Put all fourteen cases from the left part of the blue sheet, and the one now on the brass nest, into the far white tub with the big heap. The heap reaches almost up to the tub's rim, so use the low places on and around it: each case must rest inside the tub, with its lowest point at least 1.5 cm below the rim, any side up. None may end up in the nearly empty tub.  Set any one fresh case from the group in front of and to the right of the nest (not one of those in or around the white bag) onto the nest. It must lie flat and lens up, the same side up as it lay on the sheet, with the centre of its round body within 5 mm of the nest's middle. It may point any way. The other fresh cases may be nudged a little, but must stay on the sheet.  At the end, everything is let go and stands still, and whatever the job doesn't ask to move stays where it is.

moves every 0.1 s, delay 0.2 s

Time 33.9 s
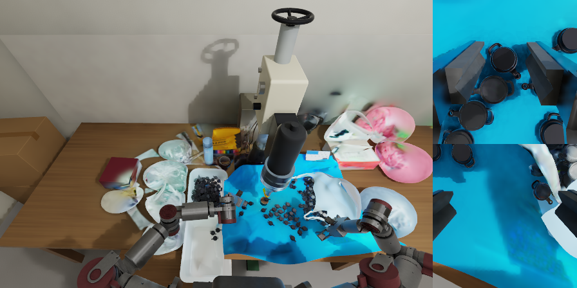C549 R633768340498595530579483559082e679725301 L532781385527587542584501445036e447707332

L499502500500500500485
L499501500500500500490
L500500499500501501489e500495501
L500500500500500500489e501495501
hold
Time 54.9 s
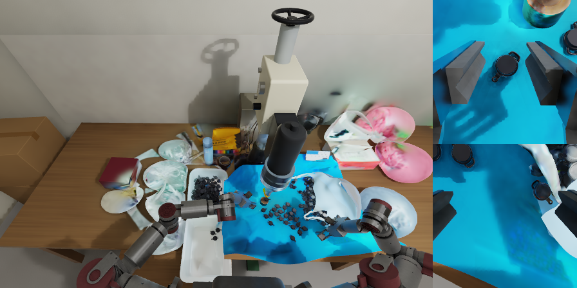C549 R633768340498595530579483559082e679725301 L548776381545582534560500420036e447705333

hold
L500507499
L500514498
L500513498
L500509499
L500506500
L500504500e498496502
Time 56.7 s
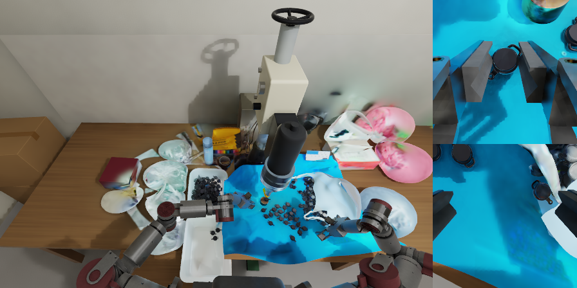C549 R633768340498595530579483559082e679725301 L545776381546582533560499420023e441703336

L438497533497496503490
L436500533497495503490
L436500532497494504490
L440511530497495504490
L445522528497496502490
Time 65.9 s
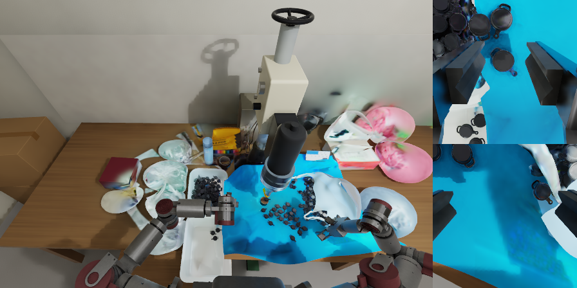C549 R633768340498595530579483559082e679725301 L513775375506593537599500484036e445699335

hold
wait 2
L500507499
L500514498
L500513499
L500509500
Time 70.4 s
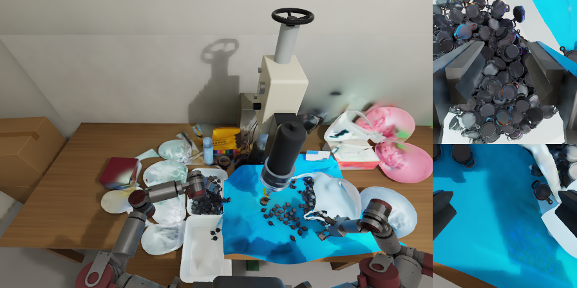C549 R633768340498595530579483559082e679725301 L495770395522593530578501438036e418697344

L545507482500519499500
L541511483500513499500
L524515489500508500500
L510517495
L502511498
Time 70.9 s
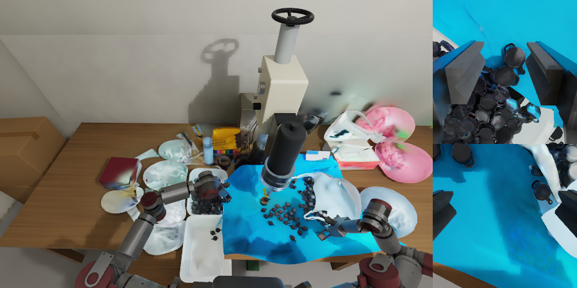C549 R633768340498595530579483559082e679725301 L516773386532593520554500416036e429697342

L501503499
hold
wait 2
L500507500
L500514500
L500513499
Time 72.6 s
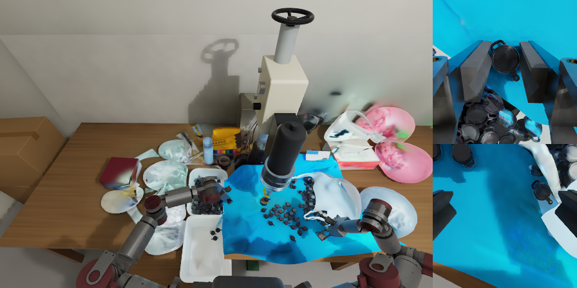C549 R633768340498595530579483559082e679725301 L516782387531593521554500416024e431702341

L499492500
L498483500
L479479505
L460480509
L445489514
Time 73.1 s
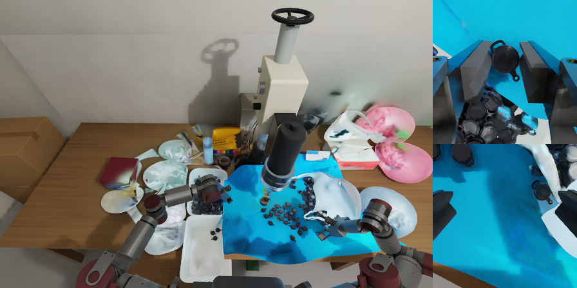C549 R633768340498595530579483559082e679725301 L511776387532593519553499415024e424700342

L438497515
L435500516
L436500515
L438506514
L439512513
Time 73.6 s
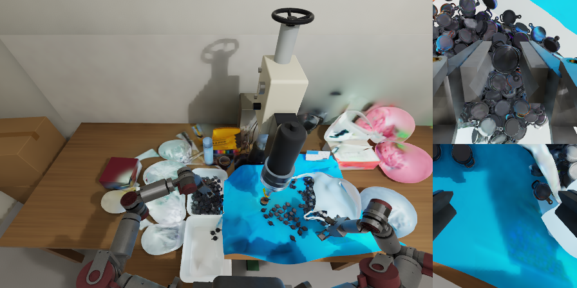C549 R633768340498595530579483559082e679725301 L480774395532593520553500415024e401702343

L456521509
L473527506
L488524501
L495518500
L499512500
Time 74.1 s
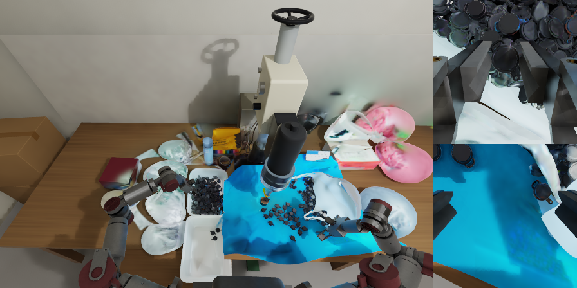C549 R633768340498595530579483559082e679725301 L464784398532593519554499416024e388706340

L499509500
L500505500500500500514
L500502500500500500514
L500500500500500500510
hold
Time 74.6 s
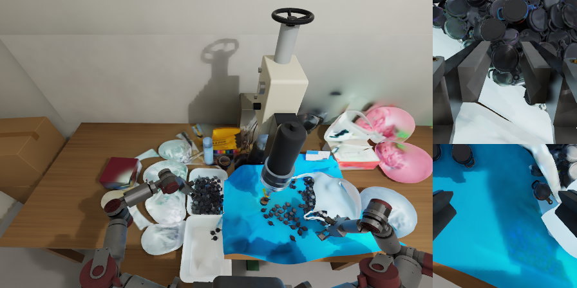C549 R633768340498595530579483559082e679725301 L464787398532593519554499416035e388708339

hold
hold
L500488500500500500506
L500476500500500500506
L511465500502500498500
L521460498503500497500
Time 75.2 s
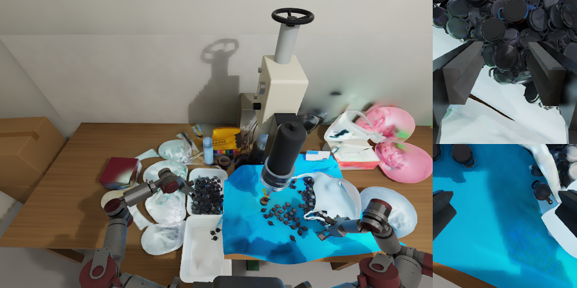C549 R633768340498595530579483559082e679725301 L463783398531593519554499416041e388706340

L533471496503501496500
L542484495504501495500
L536494494503501496500
L527498495
L514500497
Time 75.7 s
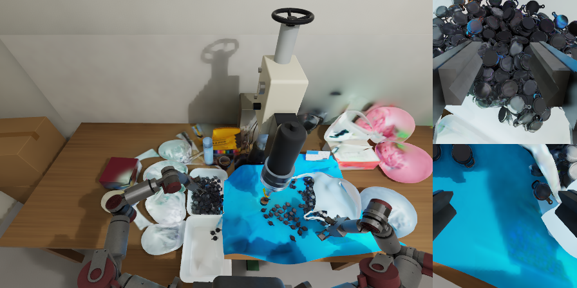C549 R633768340498595530579483559082e679725301 L480770395538589524554500416041e392703342

L505500499
hold
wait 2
L516499498
L531498495
L551497491503501496500
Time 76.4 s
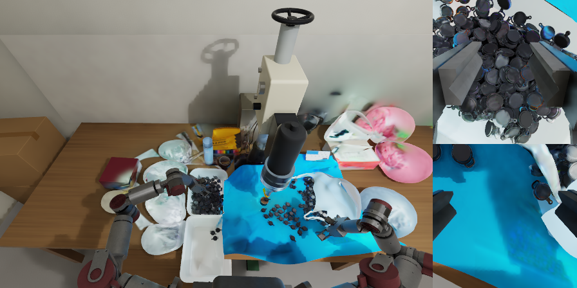C549 R633768340498595530579483559082e679725301 L487770394538589524554499416041e399703343

L565497490505502493500
L569498488506503491500
L569498487507502489500
L568499488508502487500
L569499487509503487500
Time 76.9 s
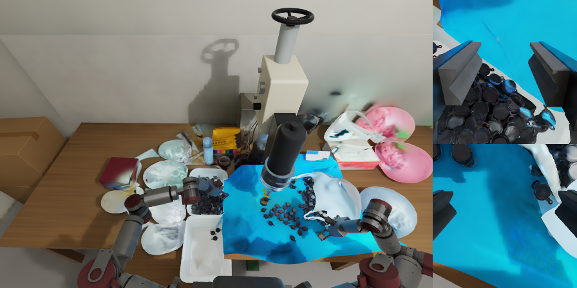C549 R633768340498595530579483559082e679725301 L517768390550580532554499416041e412707342

L568499486509503487500
L569499486509503487500e535532482
L567502487507502489500e541527479
L566505486505502491500
L552507492504502495500
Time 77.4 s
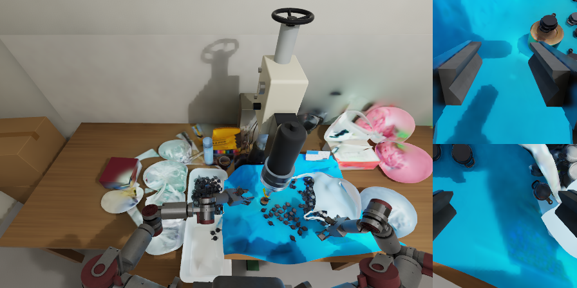C549 R633768340498595530579483559082e679725301 L552767385569560541551499414041e428718336

L539510496
L524509500
L515507500
L507504501
L502501499e500496502
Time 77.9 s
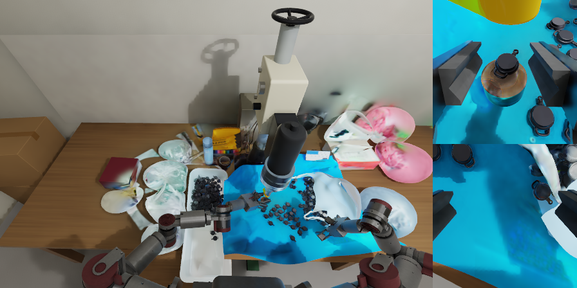C549 R633768340498595530579483559082e679725301 L570772384572555542550500413041e444721328

Le498496503
hold
hold
L500502502
L500504503
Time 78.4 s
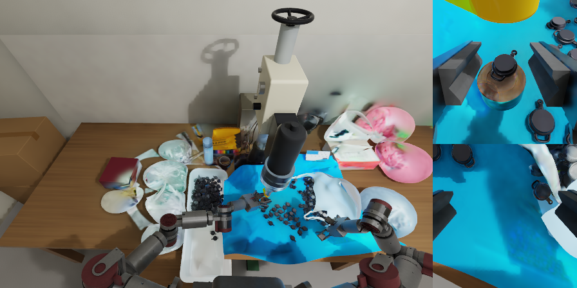C549 R633768340498595530579483559082e679725301 L571772383572555542550500413041e445720328

L500504502
L500504501
L500503500
hold
Le498495504
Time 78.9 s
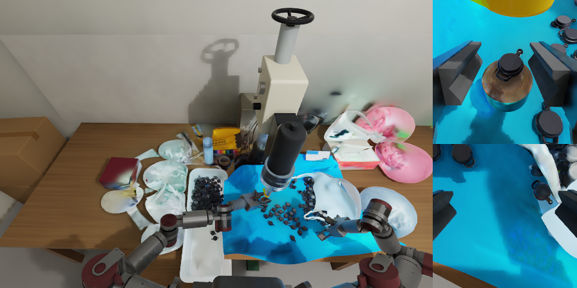C549 R633768340498595530579483559082e679725301 L571773385572555542550500413041e445720327

Le498495504
hold
hold
hold
L501502500
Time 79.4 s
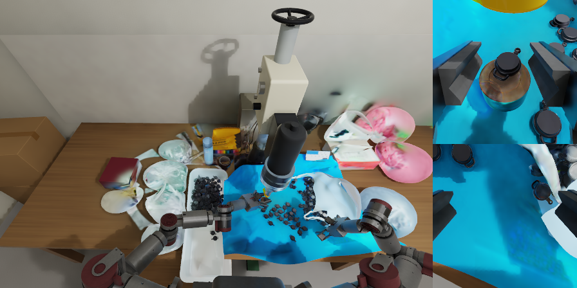C549 R633768340498595530579483559082e679725301 L571774384572555542550500413041e446719328

L500502500
hold
L500501500
hold
hold
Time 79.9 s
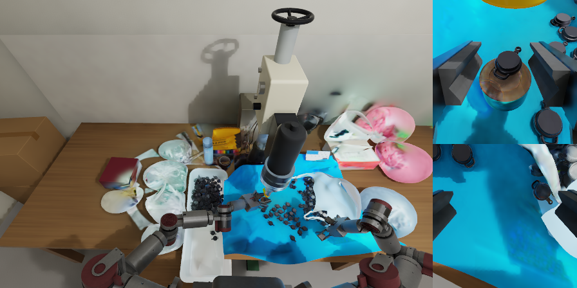C549 R633768340498595530579483559082e679725301 L571774384572555542550500413041e446719328

hold
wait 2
L500501500500500499485
L500501500500500499485
L500501500500500500490
L500501500
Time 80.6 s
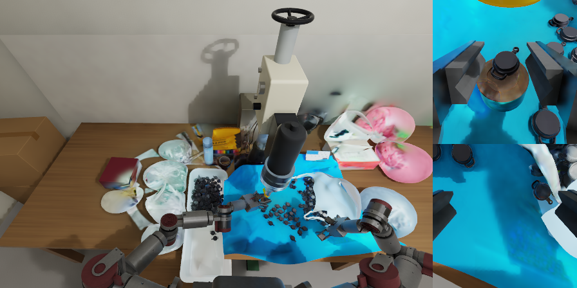C549 R633768340498595530579483559082e679725301 L571774384573555541549500413028e446720328

hold
L500502500
Le499495503
L500502500e499494504
L500500500
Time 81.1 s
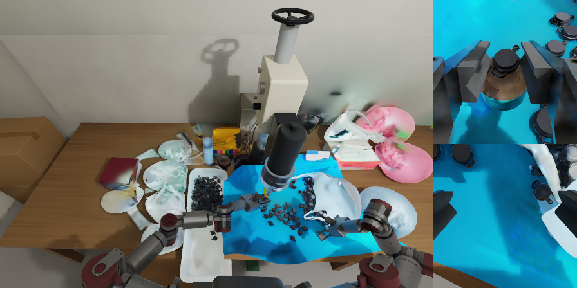C549 R633768340498595530579483559082e679725301 L571774384573554542550499413027e445720328

L500500500500500500500
hold
hold
L500500500500500500485
L500500500501500500485
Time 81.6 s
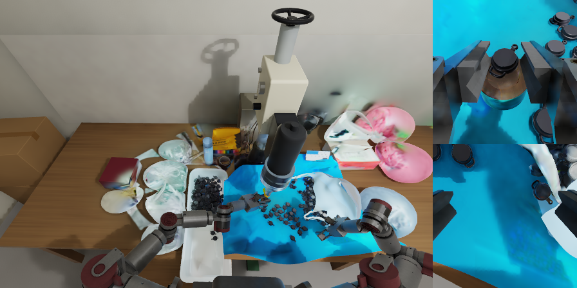C549 R633768340498595530579483559082e679725301 L571775384573554541550499413025e445718328

L500500500501500500489
L500501500500501501489
L500500500500500501489
hold
hold
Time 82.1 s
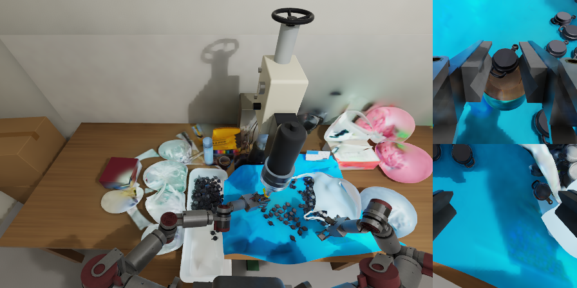C549 R633768340498595530579483559082e679725301 L571775385573555542550499413023e444718329

L493494497
L486488494
L465489497499495501490
L446491500498490502490
L435497505498487503490
